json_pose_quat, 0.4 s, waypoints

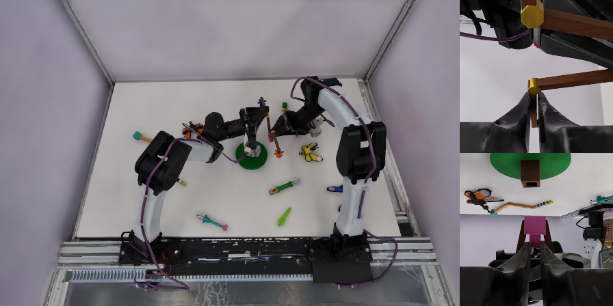R 372 -116 142, -14 58 -80, -98 -22 1, 11. L 422 -84 205, 19 -97 13, 1 -13 -99, 7. Camera -150 17 968, 48 2 -88, -1 -100 -3
{"right": {"position": [0.372, -0.116, 0.142], "rotation": [0.192, -0.740, 0.596, 0.247], "gripper": 0.011}, "left": {"position": [0.422, -0.084, 0.205], "rotation": [0.069, -0.069, 0.655, -0.749], "gripper": 0.007}}

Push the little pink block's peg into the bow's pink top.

{"right": {"position": [0.374, -0.119, 0.136], "rotation": [0.192, -0.735, 0.603, 0.244], "gripper": 0.000}, "left": {"position": [0.423, -0.084, 0.207], "rotation": [0.072, -0.068, 0.653, -0.751], "gripper": 0.000}}
